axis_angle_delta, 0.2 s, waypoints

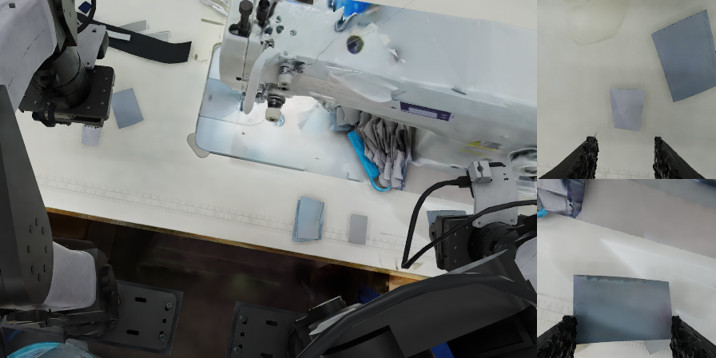R 179 -308 58, 35 6 -93, 24 -97 3, 58. L 237 211 53, 0 0 -100, 11 -99 0, 36. Camera -3 -2 708, 30 -7 -95, 17 -98 12

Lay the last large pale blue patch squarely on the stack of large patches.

right position: -0.7 3.8 -0.3; rotation: -0.09 0.23 0.97 14.9; gripper: 5.5
left gripper: 3.8
